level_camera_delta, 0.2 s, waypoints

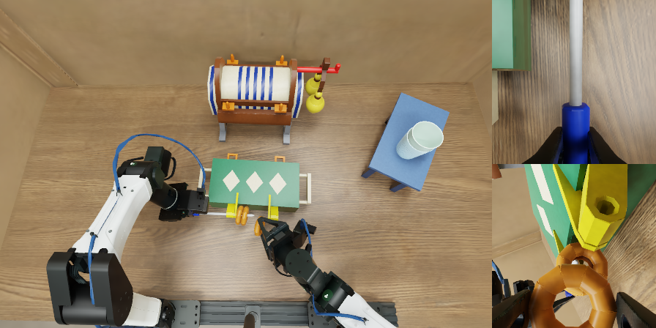R 21 745 77, -60 45 66, 11 87 -49, 55. L -188 777 125, 34 92 -19, -7 -18 -98, 16. Camera 869, -3 94 33, 100 3 0

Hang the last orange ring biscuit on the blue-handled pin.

R500501506501501500458 L500500500500500500484
